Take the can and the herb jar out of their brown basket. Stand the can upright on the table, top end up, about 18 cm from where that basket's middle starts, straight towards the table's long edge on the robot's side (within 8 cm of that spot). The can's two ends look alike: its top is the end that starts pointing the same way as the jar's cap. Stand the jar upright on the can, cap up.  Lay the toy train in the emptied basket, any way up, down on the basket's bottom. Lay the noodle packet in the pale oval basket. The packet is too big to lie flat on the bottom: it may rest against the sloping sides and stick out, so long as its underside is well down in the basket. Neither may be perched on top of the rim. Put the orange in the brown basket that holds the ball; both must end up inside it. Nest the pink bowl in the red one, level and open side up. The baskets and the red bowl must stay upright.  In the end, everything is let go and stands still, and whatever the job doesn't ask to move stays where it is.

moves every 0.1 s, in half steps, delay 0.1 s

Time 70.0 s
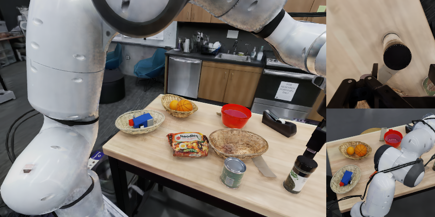C530 R607585337500600502420501440076e491494322

R506528499
R507524498
R507518498
R507516498
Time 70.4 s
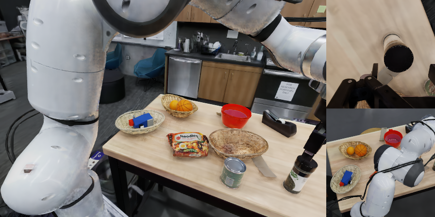C530 R607587338500600501420501441076e491494322

R507516498
R507516498
R507516498
R507514498
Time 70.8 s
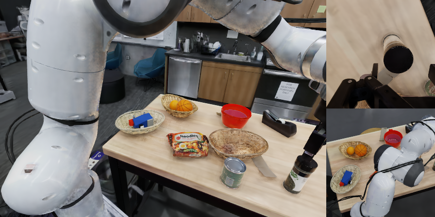C530 R607588337500600500419500441076e491494323

R506508499
R506502499
R504496501
R504494501
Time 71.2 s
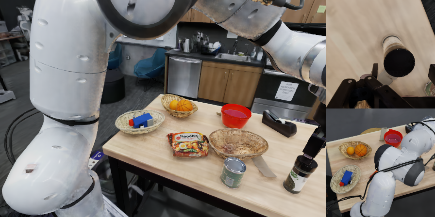C530 R607590337500600500419500441076e492495323

R504494501
R503496500
hold
hold
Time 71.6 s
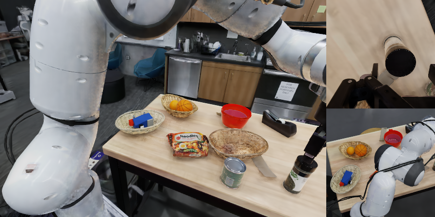C530 R608589337500600500419500441076e492495323

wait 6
R497514500
R499530502
R499556502
R502576501
R503570503
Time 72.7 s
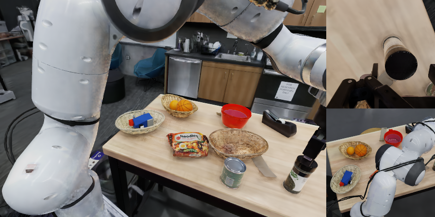C530 R608593337499600500419499441076e494496323

R500554503
R500530503501500496484
R497512503501500496484
R497504503501500496460
